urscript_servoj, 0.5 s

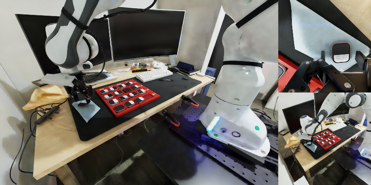R joints 39 38 -6 -103 3 140 88, 540 362 31, 0 -1 -100, 84 54 0, 66. Camera -3 475 368, 61 -60 -52, -70 -72 1
servoj([0.6810, 0.6582, -0.0983, -1.7995, 0.0571, 2.4447, 1.5381])
rq_move(64)

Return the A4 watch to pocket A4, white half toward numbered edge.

servoj([0.6541, 0.6883, -0.0714, -1.7803, 0.0502, 2.4585, 1.4381])
rq_move(63)
